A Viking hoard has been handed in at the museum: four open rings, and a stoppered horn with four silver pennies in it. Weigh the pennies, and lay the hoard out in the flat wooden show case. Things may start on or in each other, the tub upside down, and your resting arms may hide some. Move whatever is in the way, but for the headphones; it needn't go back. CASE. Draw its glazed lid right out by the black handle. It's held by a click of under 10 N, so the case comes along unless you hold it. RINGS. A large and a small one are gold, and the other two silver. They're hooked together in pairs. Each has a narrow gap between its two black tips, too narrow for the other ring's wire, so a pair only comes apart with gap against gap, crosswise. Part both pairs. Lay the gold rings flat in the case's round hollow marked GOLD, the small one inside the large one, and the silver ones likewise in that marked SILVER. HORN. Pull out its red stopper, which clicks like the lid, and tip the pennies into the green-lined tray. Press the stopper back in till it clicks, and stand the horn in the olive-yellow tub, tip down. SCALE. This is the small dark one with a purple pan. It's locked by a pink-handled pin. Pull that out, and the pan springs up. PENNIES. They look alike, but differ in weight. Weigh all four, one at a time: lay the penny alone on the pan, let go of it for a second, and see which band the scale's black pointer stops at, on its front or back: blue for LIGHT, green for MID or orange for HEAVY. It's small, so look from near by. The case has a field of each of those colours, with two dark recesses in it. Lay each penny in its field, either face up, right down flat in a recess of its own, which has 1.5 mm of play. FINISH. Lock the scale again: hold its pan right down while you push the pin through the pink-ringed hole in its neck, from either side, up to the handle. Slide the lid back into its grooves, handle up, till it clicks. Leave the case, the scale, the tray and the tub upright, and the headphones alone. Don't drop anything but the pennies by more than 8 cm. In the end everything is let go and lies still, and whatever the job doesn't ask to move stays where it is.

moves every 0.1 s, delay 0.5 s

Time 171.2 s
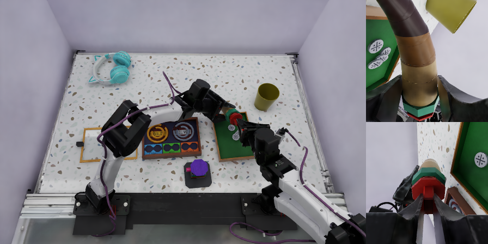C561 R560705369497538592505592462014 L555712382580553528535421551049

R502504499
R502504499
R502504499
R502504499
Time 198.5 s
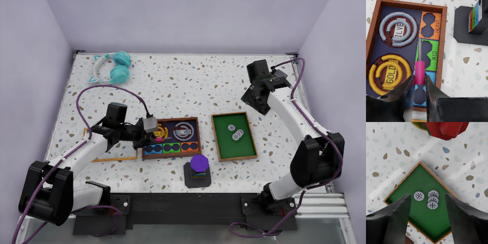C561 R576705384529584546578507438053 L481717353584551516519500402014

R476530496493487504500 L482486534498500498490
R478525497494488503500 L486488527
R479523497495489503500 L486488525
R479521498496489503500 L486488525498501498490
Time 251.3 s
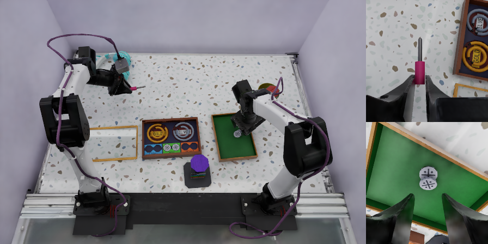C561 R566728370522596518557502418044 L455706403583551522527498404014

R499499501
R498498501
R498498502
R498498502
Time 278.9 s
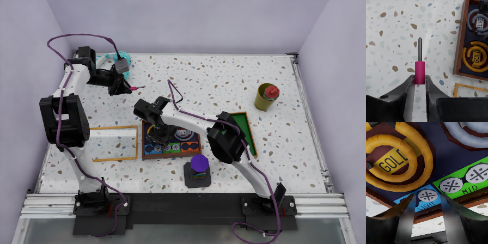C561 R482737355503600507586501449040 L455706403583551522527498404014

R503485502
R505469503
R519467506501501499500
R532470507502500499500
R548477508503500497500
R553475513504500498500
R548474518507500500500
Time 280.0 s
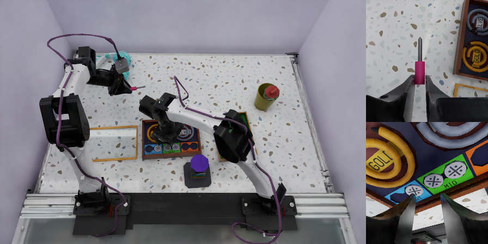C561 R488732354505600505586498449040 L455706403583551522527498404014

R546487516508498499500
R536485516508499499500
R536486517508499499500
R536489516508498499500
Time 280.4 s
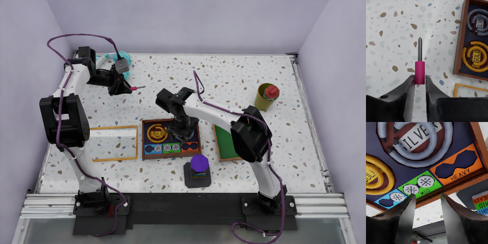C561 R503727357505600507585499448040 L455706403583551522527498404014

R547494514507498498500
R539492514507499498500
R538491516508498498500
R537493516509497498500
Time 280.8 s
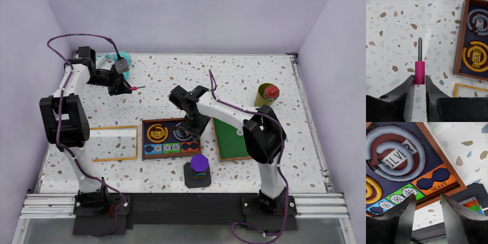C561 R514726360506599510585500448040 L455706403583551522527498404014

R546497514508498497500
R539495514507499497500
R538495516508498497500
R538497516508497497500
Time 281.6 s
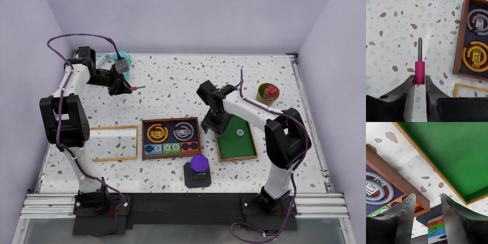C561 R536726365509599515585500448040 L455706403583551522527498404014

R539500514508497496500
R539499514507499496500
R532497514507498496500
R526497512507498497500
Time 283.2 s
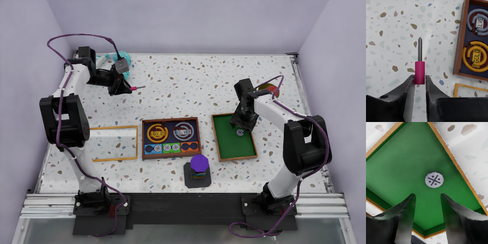C561 R566730372512597523586501450040 L455706403583551522527498404014

R506494504504501498500
R506495504504501498500
R505497503502501498500
R504499502
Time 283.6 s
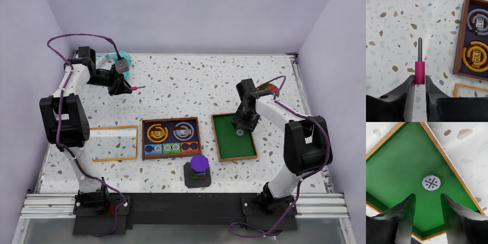C561 R567731373512596524587502450040 L455706403583551522527498404014

R502501500
hold
hold
hold
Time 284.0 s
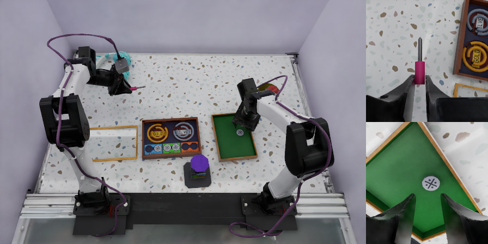C561 R568729374513596527587503450040 L455706403583551522527498404014

hold
R499508500
R500516500
R500522500
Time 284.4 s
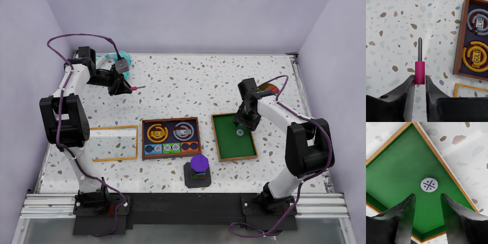C561 R569729374514595527586502450040 L455706403583551522527498404014

R500525499
R500521501
R499516503
R499510503
R500508501
R500507499
R500506499
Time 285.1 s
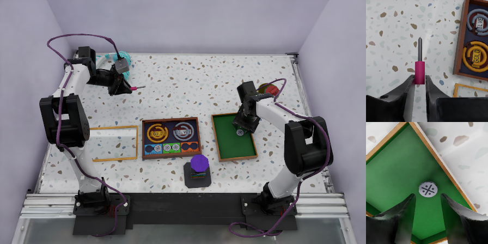C561 R569734373514595527586501450040 L455706403583551522527498404014

R500506498
R500506498
R500505498
R500504498
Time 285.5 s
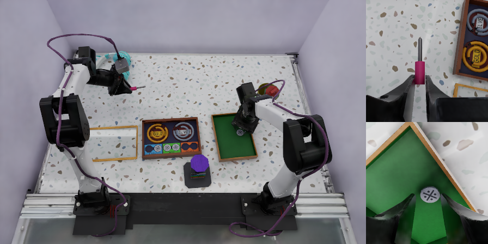C561 R569735374514595528586502450040 L455706403583551522527498404014

R500502499500500500460
R500501500500500500460
R499500500501500501473
R499500500501500501472
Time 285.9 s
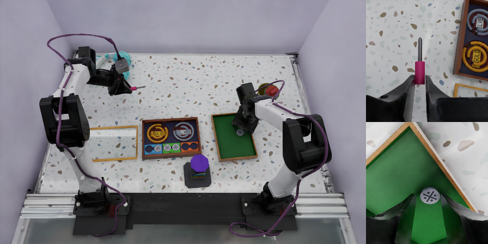C561 R569736374514595527586502450040 L455706403583551522527498404014

R499500500501500501472
R499493500
R499485500
R499477500
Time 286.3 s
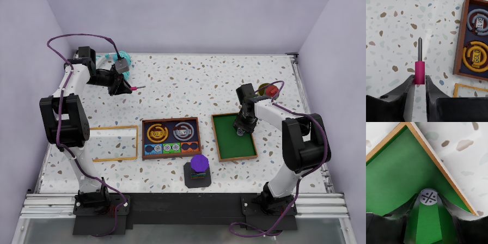C561 R569737374514595527587501450029 L455706403583551522527498404014

R499469500
R499470501
R498473504
R498480503
R499485502
R498485503
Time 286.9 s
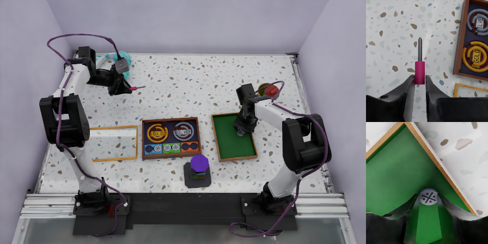C561 R569736373514595526587500450029 L455706403583551522527498404014

R498485504
R498486504
R498490503
R499495501
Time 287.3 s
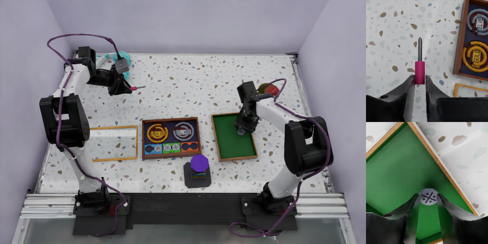C561 R569733373514595526587501450029 L455706403583551522527498404014

hold
hold
hold
hold
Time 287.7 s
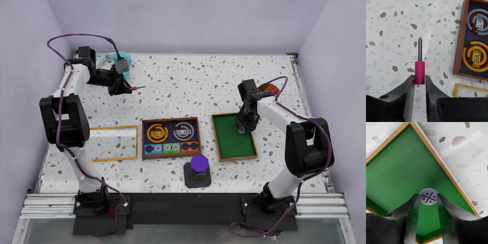C561 R569730374514595528587502450029 L455706403583551522527498404014

hold
R491488494
R483475486500499500490
R474456477500498500490
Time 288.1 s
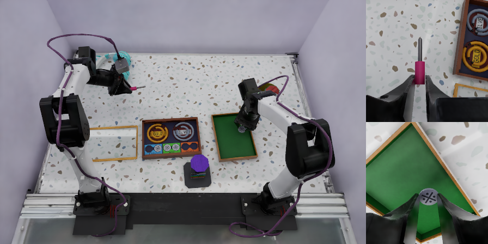C561 R569729374514595527587502450029 L455706403583551522527498404014

R468444470
R466442462499499499490
R468447455497501498490
R473463453495502496490
R477476455494503495490
R480483458495503494490
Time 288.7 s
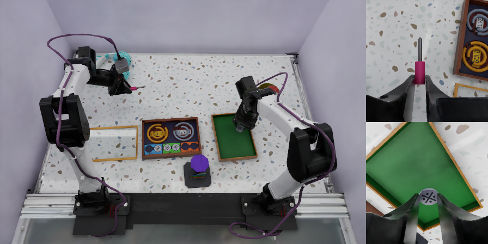C561 R564721371511595529588504452029 L455706403583551522527498404014

R488490470496504494490
R486493472498503495490
R484496472499503496490
R477497468500502496490
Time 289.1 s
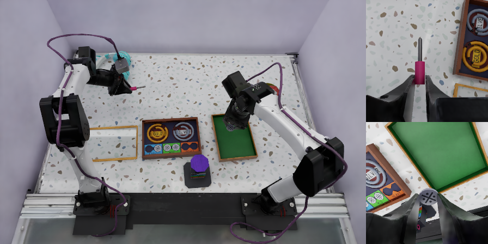C561 R550703361507595531590508456029 L455706403583551522527498404014

R481498474500502496490
R481499476501503496490
R480503476501503495490
R475505471501502495490
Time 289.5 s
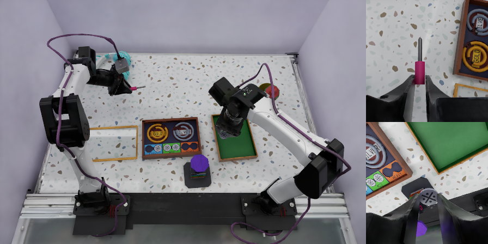C561 R543699352508596527590505457029 L455706403583551522527498404014

R480506476500501495490
R483506480501503495490
R485505483501504495490
R484505482501503495490
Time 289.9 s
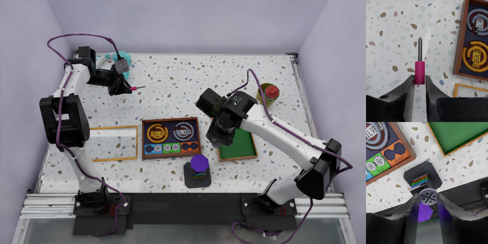C561 R535696342506596527591506458029 L455706403583551522527498404014

R485505482501502495490
R493510489501502495490
R498514494502503495490
R501517498502502495490
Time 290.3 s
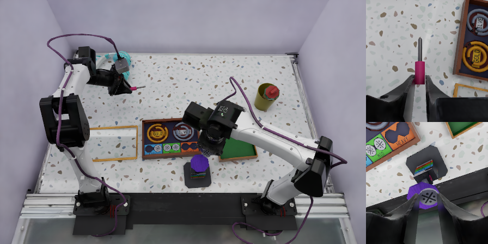C561 R526697334506596527591505459029 L455706403583551522527498404014

R502519498502501495490
R503520499502500494490
R503520499502500495490
R502520500502500495490
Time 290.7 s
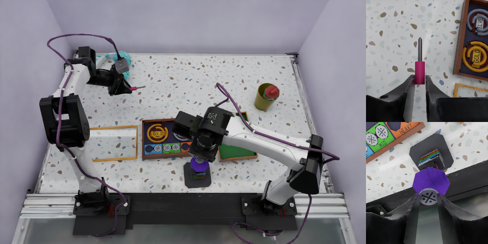C561 R521697329506596526591505459029 L455706403583551522527498404014

R503522500502500495490
R503518500502500495490
R503515500502500495490
R503512500502499495490
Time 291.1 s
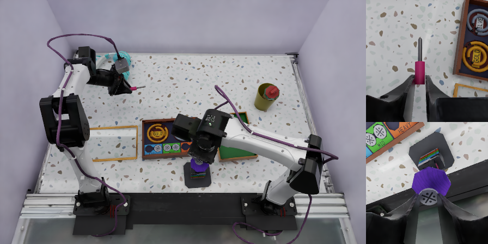C561 R521698328507596526590505457029 L455706403583551522527498404014

R503512500502499495490
R504512500502499495490
R504512500502499495490
R504511500501500495516
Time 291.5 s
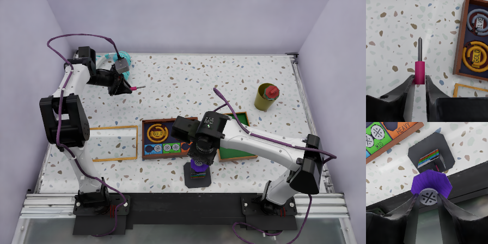C561 R520701328507596526590505457029 L455706403583551522527498404014

R503508501501500497516
R501504501501500498515
hold
hold
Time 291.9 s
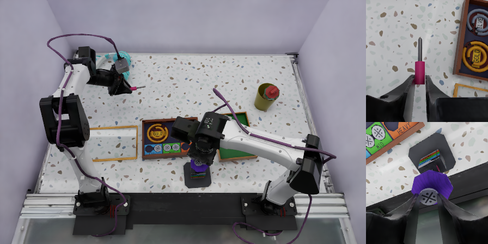C561 R520702328507596526590505457029 L455706403583551522527498404014

hold
hold
hold
hold
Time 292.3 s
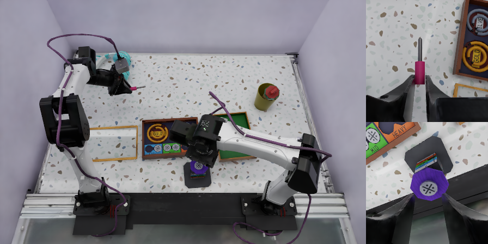C561 R521704329511596527591502458043 L455706403583551522527498404014

hold
hold
hold
hold
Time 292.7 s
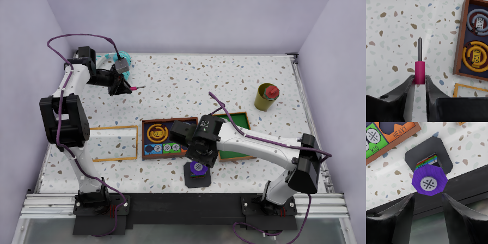C561 R521704329511595528591502458043 L455706403583551522527498404014

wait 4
R500508500
R499518499
R499526499
R498530499
R495524500
R493518501
R494511501
R495507500
R498505500
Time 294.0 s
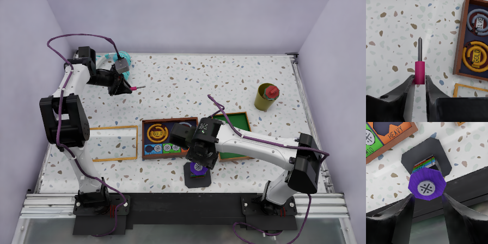C561 R522709328513595527591500458043 L455706403583551522527498404014

R499505499
R500505499
R500505499
R500504499
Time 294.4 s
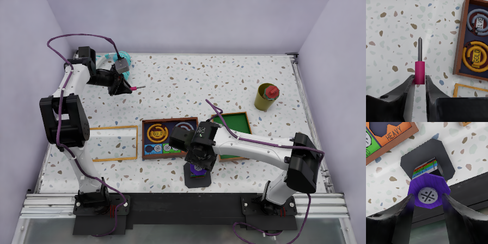C561 R521713328512595528591501458043 L455706403583551522527498404014

R499502499
R499501499500500500460
R500500500500501500460
R500500500500501500470
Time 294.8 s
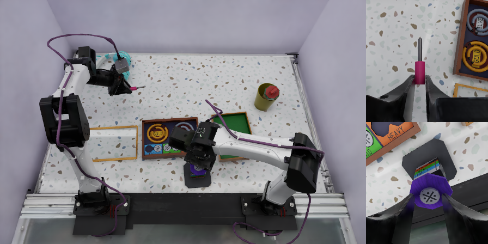C561 R521714328511595528591501458043 L455706403583551522527498404014

R501500500500500500472
R501500500500500500472
R501500500500500500472
R501485500
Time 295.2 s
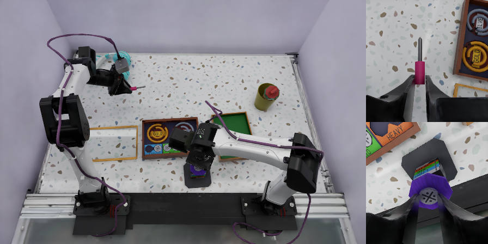C561 R521714328511595528591502458030 L455706403583551522527498404014

R501471500
R501456500
R500446500
R504460499
R507477497
R509492496499500496490
